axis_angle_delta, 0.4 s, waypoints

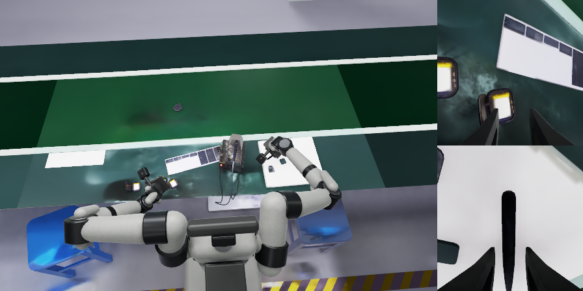R 490 -308 24, 14 -21 -97, 81 59 -1, 25. L 338 253 96, 69 -17 -70, 33 -79 52, 25. Camera -155 15 1268, 49 -2 -87, -6 -100 -1

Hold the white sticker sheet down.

right position: 0.2 0.4 4.7; rotation: 0.53 -0.70 0.47 1.1; gripper: 2.6
left position: 0.0 0.0 0.0; gripper: 2.5
